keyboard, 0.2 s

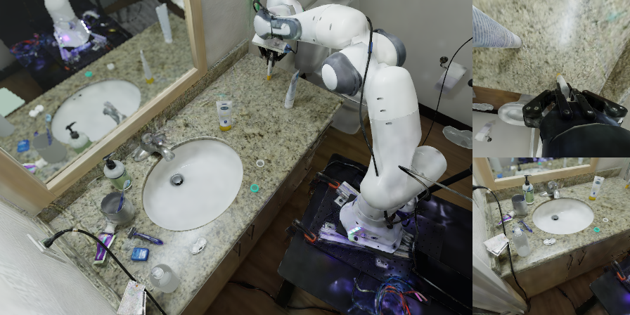R 159 869 1056, 0 100 2, -89 -1 45, 21. Camera 974, 0 85 53, 100 0 0

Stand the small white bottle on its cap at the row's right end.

> f6 x21
